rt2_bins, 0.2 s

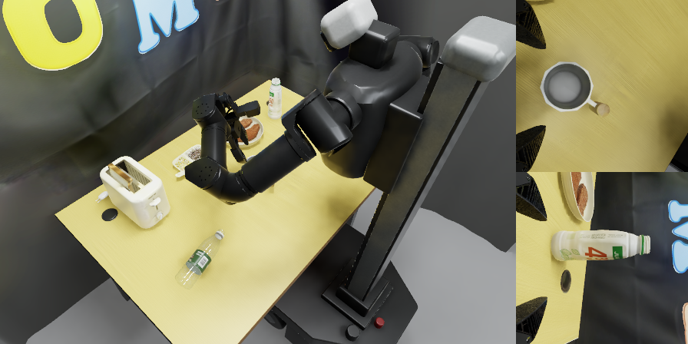R 423 -335 55, 94 34 -9, 34 -94 0, 92. L 346 127 151, -31 -26 -91, -64 77 0, 92. Camera -322 819 1110, 45 -50 -74, -74 -67 1

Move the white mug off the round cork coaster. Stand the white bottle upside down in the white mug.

0 149 147 123 128 128 127 0 121 120 103 127 128 134 0
